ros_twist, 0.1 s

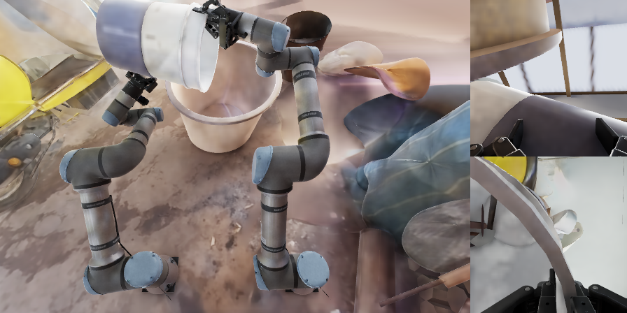R 723 92 743, 42 90 10, -3 -10 99, 10. L 804 359 491, 71 -59 39, 57 80 18, 88. Camera -88 -49 1058, 56 2 -83, 0 -100 -2

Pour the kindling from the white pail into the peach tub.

right_twist: {linear: {x: 0.025, y: -0.084, z: -0.025}, angular: {x: 0.24, y: -0.05, z: -0.04}}
right_gripper: {position: 0.000}
left_twist: {linear: {x: 0.069, y: -0.023, z: 0.067}, angular: {x: 0.30, y: -0.05, z: -0.04}}
left_gripper: {position: 0.088}
